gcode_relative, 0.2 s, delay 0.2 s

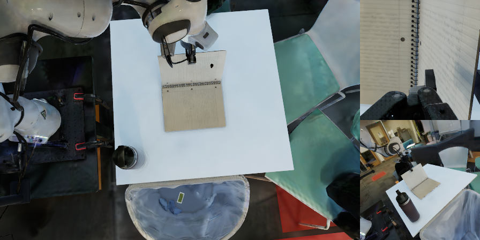R 619 155 193, 0 -8 -100, 2 100 -8, 37. Camera 529 -256 1116, 3 18 -98, 99 -12 0

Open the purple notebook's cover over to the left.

G91 G1 X0.8 Y20.7 Z-15.0 A-2.9 B0.1 C0.0 S52.5
